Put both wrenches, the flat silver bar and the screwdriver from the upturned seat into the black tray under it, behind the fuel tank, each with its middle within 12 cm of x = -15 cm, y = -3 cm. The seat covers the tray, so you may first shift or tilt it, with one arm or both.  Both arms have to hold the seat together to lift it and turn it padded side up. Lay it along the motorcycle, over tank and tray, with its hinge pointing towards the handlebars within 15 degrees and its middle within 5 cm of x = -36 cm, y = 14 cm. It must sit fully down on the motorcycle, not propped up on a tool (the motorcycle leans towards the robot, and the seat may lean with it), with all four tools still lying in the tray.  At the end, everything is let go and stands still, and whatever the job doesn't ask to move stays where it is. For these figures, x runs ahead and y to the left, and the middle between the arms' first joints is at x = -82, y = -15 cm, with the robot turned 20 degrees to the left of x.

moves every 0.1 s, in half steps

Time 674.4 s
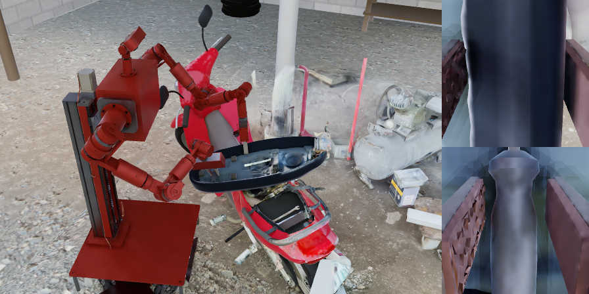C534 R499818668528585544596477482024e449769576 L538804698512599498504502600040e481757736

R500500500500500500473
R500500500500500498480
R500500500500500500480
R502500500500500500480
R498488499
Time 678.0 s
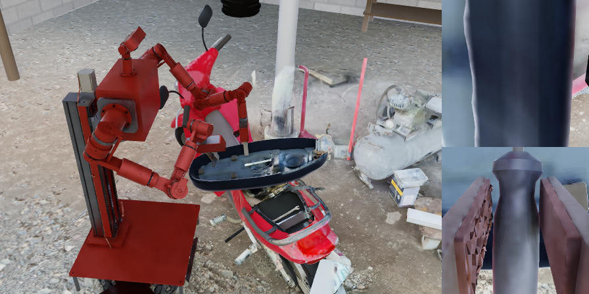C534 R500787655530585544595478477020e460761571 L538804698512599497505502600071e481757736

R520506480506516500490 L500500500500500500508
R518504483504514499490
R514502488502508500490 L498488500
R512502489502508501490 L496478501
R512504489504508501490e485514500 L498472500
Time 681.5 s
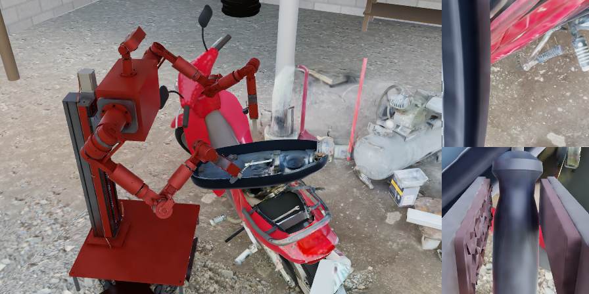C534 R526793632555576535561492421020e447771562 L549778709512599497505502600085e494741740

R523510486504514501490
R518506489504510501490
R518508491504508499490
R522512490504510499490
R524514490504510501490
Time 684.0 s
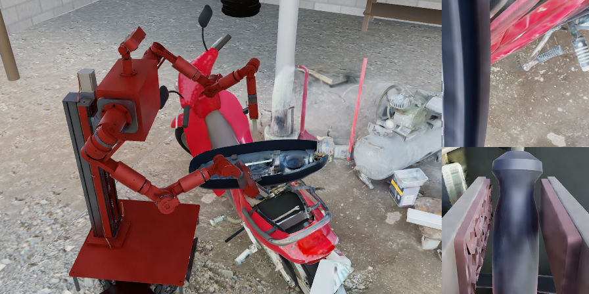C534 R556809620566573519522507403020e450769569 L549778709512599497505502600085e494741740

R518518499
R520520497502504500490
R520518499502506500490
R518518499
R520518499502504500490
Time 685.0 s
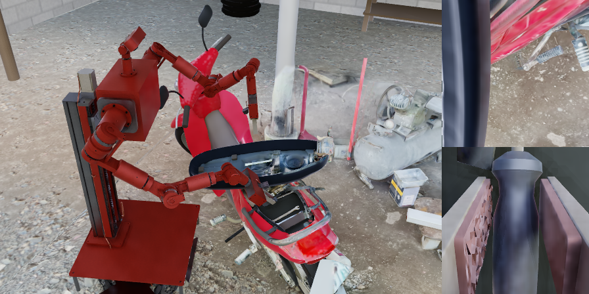C534 R565819619567572518516509402020e454765572 L549778709512599497505502600085e494741740

R514522505
R514522505e517486502
R513518503e515486500
R508508500500502500520
R502502500500502500520
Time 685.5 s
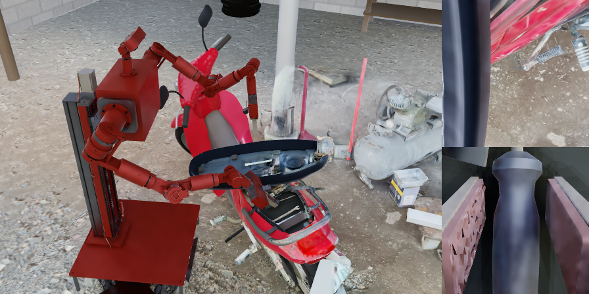C534 R567824620567572517516509402033e457763574 L549778709512599497505502600085e494741740

R500500500500500500513
hold
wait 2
R496490499
R491478498
R489476497
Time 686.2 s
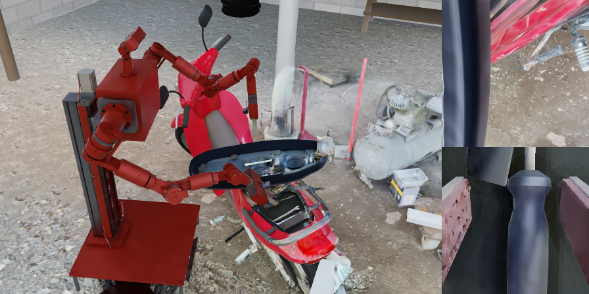C534 R567820621567572518517509402039e456763573 L549778709512599497505502600085e494741740

R489474497
R491476496
R491476496
R491478496
R491480498
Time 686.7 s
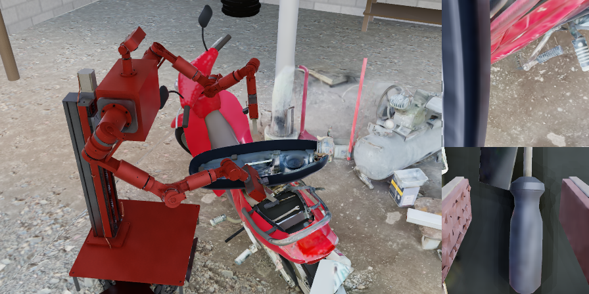C534 R564813620567572518517509402039e455765571 L549778709512599497505502600085e494741740

R493482498
R493484498
R493484498
R493486498
R495488497
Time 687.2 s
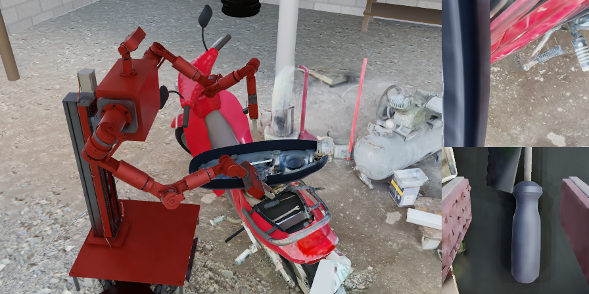C534 R562809620567572518517509402039e454765570 L549778709512599497505502600085e494741740

R496490499
R496490499
R496490499e505498488
R498492499e505496488
R497492497
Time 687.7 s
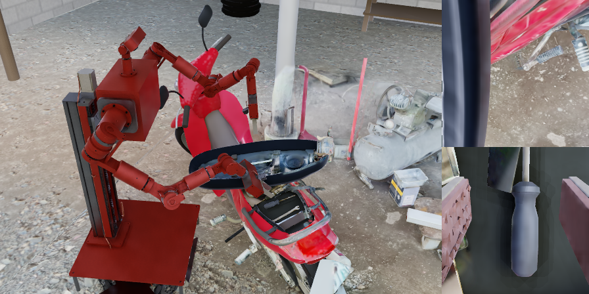C534 R561807619567572518516509402039e455765568 L549778709512599497505502600085e494741740

R498492499
R498494499
R498496499
R498496499
R498496500
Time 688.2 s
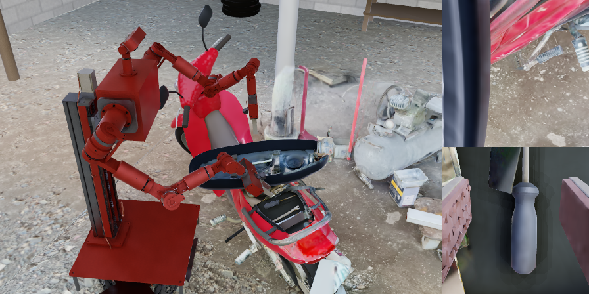C534 R561805619567572518516509402039e455765568 L549778709512599497505502600085e494741740

R498496500
R498496499
R498496499
R498496500
R498496500
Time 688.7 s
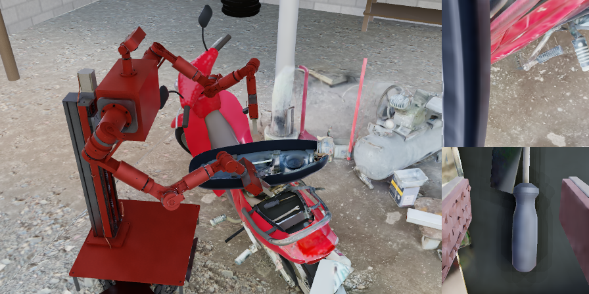C534 R560804619567572518516509402039e455765567 L549778709512599497505502600085e494741740

R498496499
R498496500
R500496500
R498496500
hold
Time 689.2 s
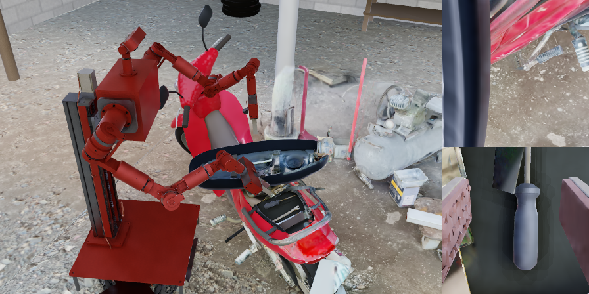C534 R560803619567572518516509402039e454765568 L549778709512599497505502600085e494741740

hold
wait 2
R488484532506500499500e494504518
R456438608522504498500e478510566
R422384671543510497500e456512617
R406356671554516501500e439506640
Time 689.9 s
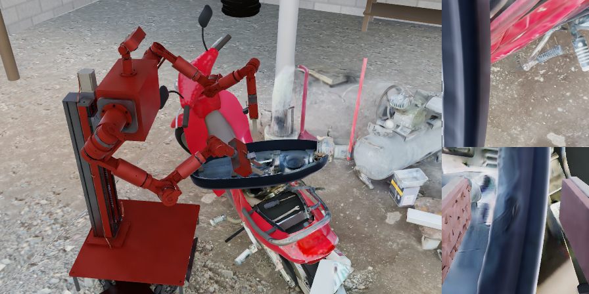C534 R549786643570566529511530405039e449767582 L549778709512599497505502600085e494741740

R415368619551520505500e439494625
R443412568534516506500e457490583
R477468524513506503500e481494532
R495494503
hold
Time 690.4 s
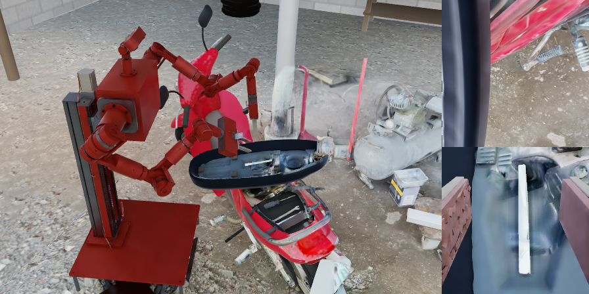C534 R538770656571561536501550413039e441766598 L549778709512599497505502600085e494741740

hold
hold
R503510505500500502486
R507520513500498502486
R508524515500498502494e524500471
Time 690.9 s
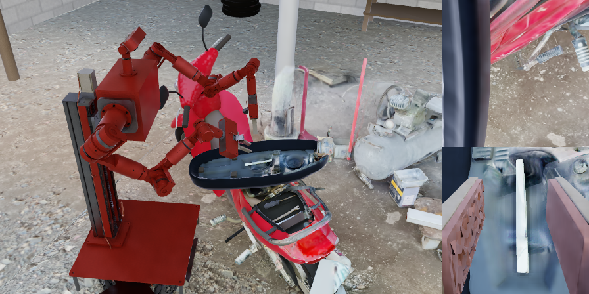C534 R539773657569562537501550413027e441766598 L549778709512599497505502600085e494741740

R507522513500498502500e532498463
R511522510
R509522512499498502500
R509524512e526492479
R507520513500498502500e529492470
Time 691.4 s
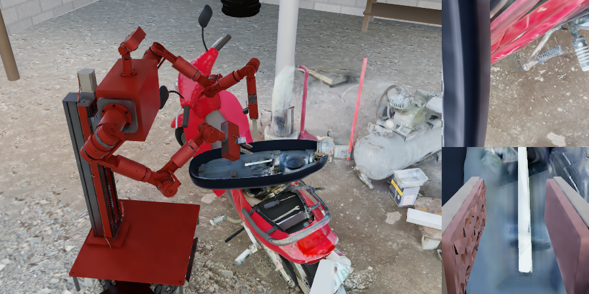C534 R541779661567564538501550413026e447765592 L549778709512599497505502600085e494741740

R510522508499498502500
R509522510
R507522513500498502500
R507522513501498504500e526488481
R508522515e531486477
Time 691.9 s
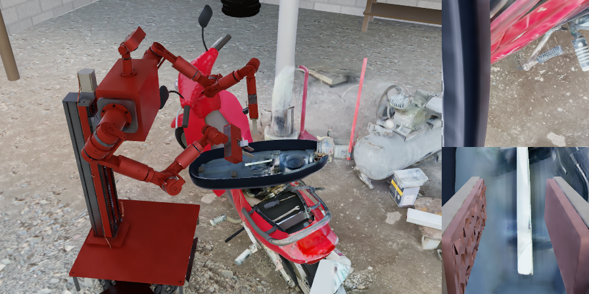C534 R543785664565565539501550413026e451763589 L549778709512599497505502600085e494741740

R511522510499498502500
R509522512
R507518513499498502500
R507520513e517488494
R509520512500498502500e518488491
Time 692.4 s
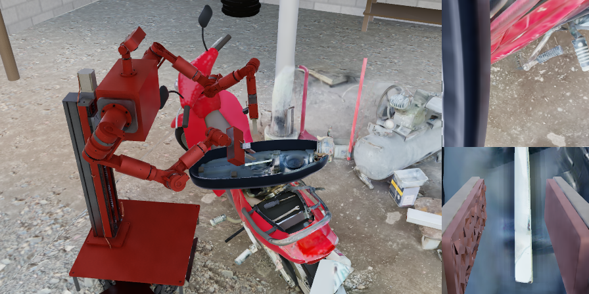C534 R545792667563567539501549413026e455760588 L549778709512599497505502600085e494741740

R508520515
R508522515500498502500
R507522513
R508522515500498502500
R508522515499496504500e514484505
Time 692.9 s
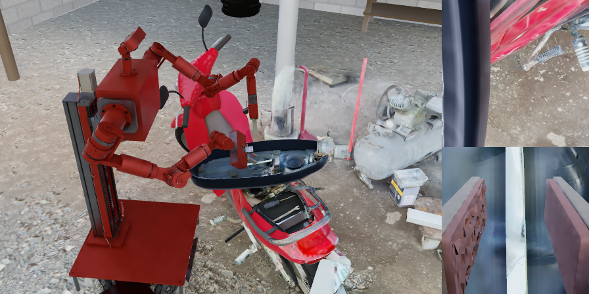C534 R548798669561569540501549413026e456758590 L549778709512599497505502600085e494741740

R507514511e513486501
R511512510
R513518511
R514518513
R514518513
